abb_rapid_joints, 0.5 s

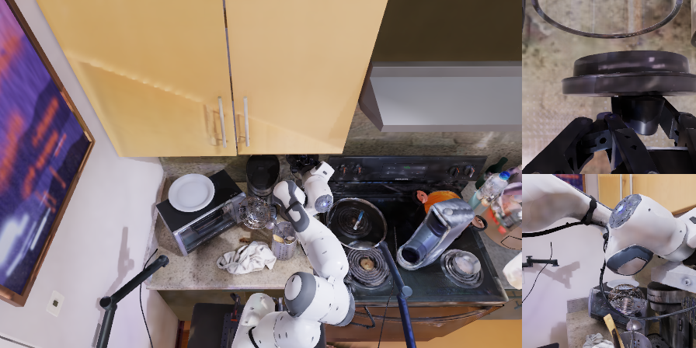R joints 73 -35 -83 -127 11 186 -51, 679 -214 423, 92 9 -39, -10 99 0, 34. Camera -254 -26 1528, 61 0 -79, 0 -100 0
MoveAbsJ [72.6,-34.8,-83.4,-126.9,11.4,185.8,-51.0], vmax, fine, tool0;
g_MoveTo 33.7;

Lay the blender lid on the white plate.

MoveAbsJ [68.6,-32.4,-74.2,-134.6,12.2,186.8,-47.9], vmax, fine, tool0;
g_MoveTo 0.0;
